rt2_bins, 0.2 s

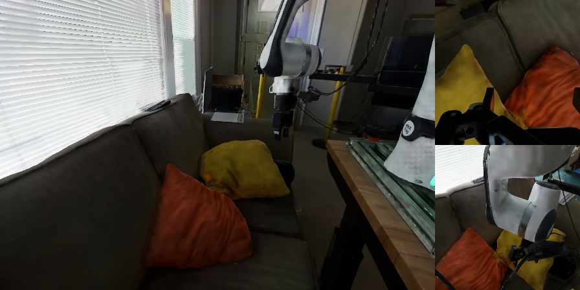R 308 -237 394, -4 17 -99, 40 90 14, 88. Camera 385 549 696, 20 -89 -40, -97 -22 2

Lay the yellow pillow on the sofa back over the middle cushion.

0 125 124 114 128 128 126 1
